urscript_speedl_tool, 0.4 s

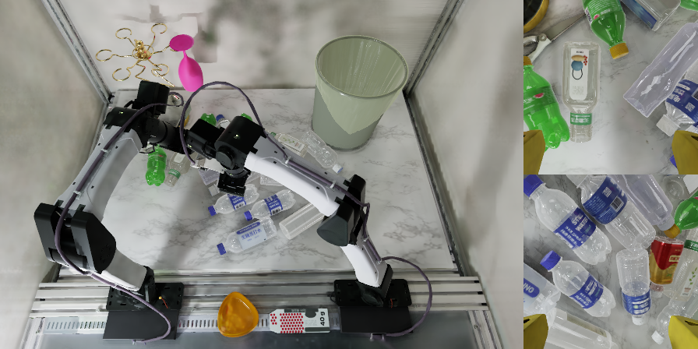R -59 719 423, 0 93 36, 24 -35 91, 71. L -231 730 533, 14 87 47, 94 3 -33, 72. Camera 951, 0 87 50, 100 1 0

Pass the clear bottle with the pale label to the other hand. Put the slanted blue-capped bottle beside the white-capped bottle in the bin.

speedl(in_tool([0.062, -0.067, 0.106, 0.00, -0.17, -0.59]), a=5) # right
rq_move(60) # right
speedl(in_tool([-0.025, -0.025, 0.124, -0.01, -0.08, 0.03]), a=5) # left
rq_move(59) # left
